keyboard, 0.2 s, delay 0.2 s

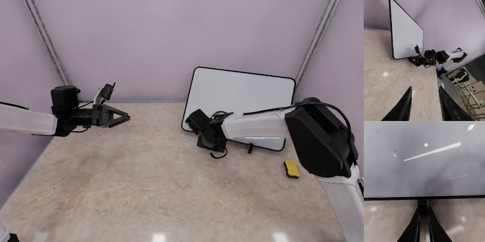R 125 565 522, 20 77 61, 95 1 -32, 13. L -193 393 483, 99 8 11, 13 -74 -66, 48. Camera 583, 0 65 76, 100 1 0

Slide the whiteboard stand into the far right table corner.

R> d14 f2 w15 e4 x13
